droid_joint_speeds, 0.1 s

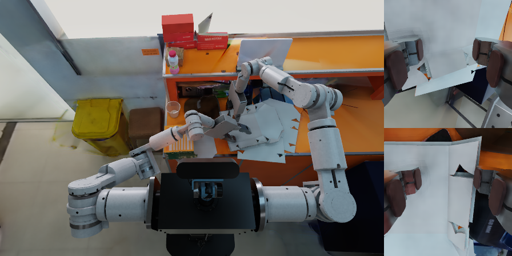R joints 12 92 113 42 -25 61 -84, 603 -200 58, 5 1 -100, 98 17 5, 101. L joints -123 -109 156 -86 -28 72 -88, 464 -248 61, 12 -66 -74, 13 -73 67, 101. Camera -125 28 1280, 47 2 -88, 0 -100 -2

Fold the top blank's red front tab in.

[0.04, -0.01, 0.00, 0.07, -0.01, -0.02, 0.02, 0.01, 0.00, 0.00, 0.00, 0.00, 0.00, 0.00, -0.01, 0.00]
